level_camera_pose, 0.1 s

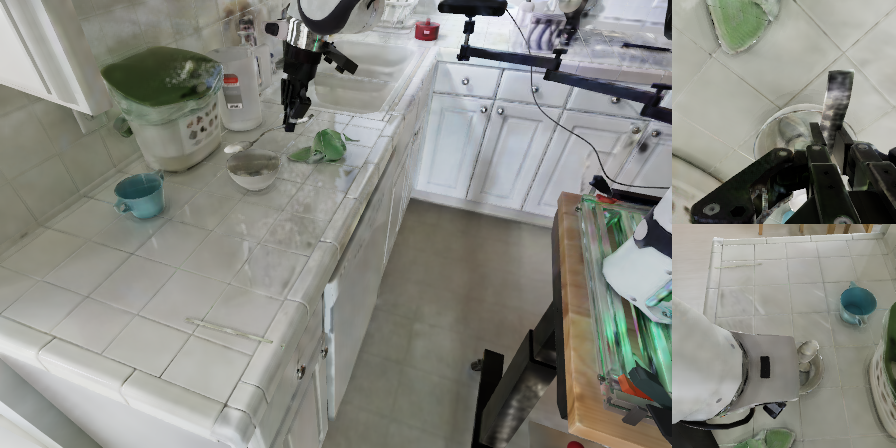R -107 395 792, -26 96 -10, 39 1 -92, 13. Camera 537, 0 66 75, 100 0 0
R473599448474596490539501408013

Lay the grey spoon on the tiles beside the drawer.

R473599436470595488536500407000
